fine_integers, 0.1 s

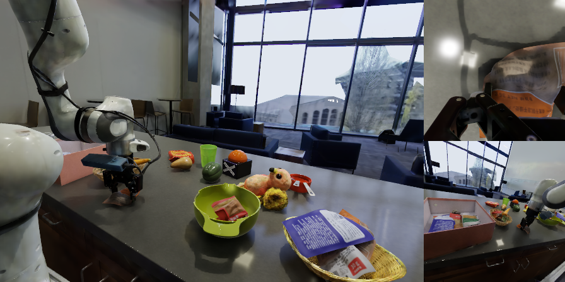R 344 86 8, 0 -1 -100, -15 99 0, 70. Camera -127 -444 382, 89 39 -23, 41 -91 4
34355,8624,829,2338,-31288,78,7023

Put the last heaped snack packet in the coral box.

34355,8625,829,2321,-31289,79,6275
